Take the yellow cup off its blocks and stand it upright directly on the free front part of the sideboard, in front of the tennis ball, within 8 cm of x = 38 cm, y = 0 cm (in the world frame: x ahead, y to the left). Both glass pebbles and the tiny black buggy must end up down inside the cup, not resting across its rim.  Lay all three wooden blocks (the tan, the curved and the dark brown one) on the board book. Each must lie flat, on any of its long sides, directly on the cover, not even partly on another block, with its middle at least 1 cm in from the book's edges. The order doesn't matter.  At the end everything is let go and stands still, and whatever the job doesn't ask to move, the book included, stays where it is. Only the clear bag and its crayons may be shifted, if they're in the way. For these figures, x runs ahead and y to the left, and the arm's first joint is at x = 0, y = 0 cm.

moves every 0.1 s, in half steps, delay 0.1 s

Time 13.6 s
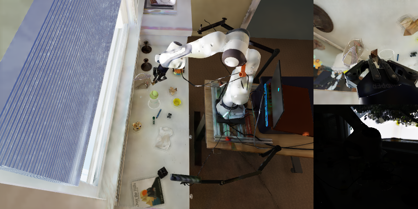C564 R497823460457586473565509424021e605698428

R521402450
R515412434
R512420424
R507434411
R502440407
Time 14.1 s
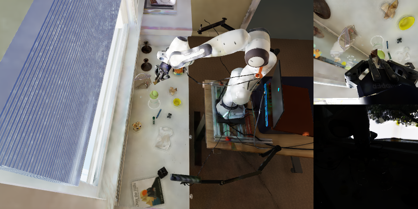C564 R501799443457586473565509424021e627692423

R502458419
R501470434
R500478444
R497480436
R497484432
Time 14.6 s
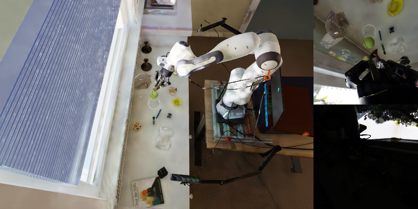C564 R501789423457586473565508425021e636692419

R497488436
R497494436
R497498432
R495504432
R493510434
